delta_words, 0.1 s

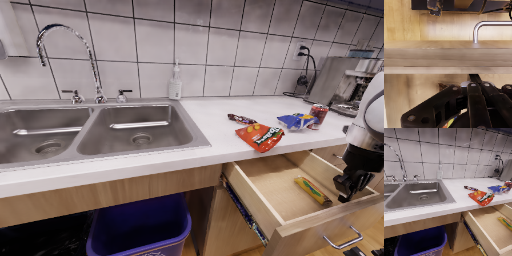R 453 345 302, 4 99 -10, -95 1 -30, 0. Camera 462, 3 44 90, 100 -6 0

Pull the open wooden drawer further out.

R right 1 up 7 near 13 tipnear 1 cw 1
